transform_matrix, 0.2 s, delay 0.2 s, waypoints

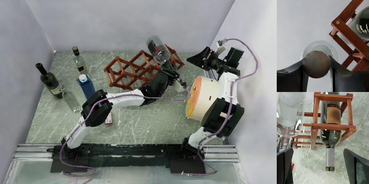R 423 -340 276, 77 58 -27, 30 -70 -64, 87. L 402 -197 266, 85 -53 -1, 1 3 -100, 30. Camera -191 -10 947, 52 -4 -85, 0 -100 4
right matrix: 0.561 0.304 0.770 0.423 -0.411 -0.704 0.578 -0.340 0.718 -0.641 -0.270 0.276; gripper: 0.087
left matrix: -0.534 0.010 0.845 0.402 -0.845 0.031 -0.534 -0.197 -0.032 -0.999 -0.008 0.266; gripper: 0.030

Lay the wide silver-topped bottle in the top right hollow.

right matrix: 0.559 0.309 0.770 0.423 -0.409 -0.705 0.579 -0.340 0.722 -0.638 -0.268 0.276
left matrix: -0.543 0.008 0.839 0.407 -0.839 -0.003 -0.543 -0.193 -0.002 -1.000 0.009 0.237; gripper: 0.000
